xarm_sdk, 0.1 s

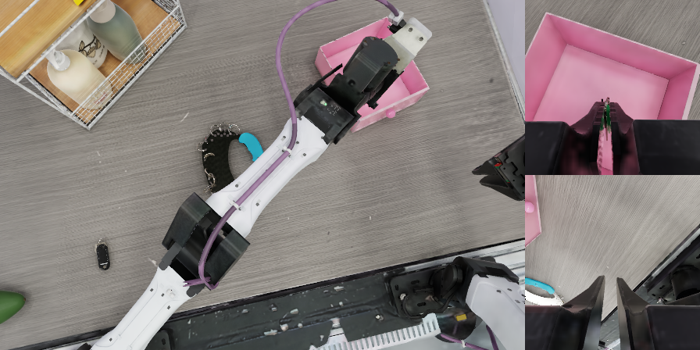R 175 -351 181, 21 -10 -97, -89 -43 -14, 16. L 411 -274 72, 48 -71 -52, -83 -56 -1, 4. Camera 141 5 764, 18 -4 -98, -22 -98 0
right.set_servo_cartesian([175.3, -350.9, 180.9, -171.6, -10.2, -65.7])
right.set_gripper_position(157)
left.set_servo_cartesian([410.7, -274.1, 71.8, -179.1, -58.9, -56.9])
left.set_gripper_position(42)

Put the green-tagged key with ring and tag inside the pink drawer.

right.set_servo_cartesian([175.2, -351.1, 180.6, -171.6, -10.2, -65.6])
right.set_gripper_position(166)
left.set_servo_cartesian([408.7, -273.1, 61.6, -179.2, -57.1, -57.3])
left.set_gripper_position(0)
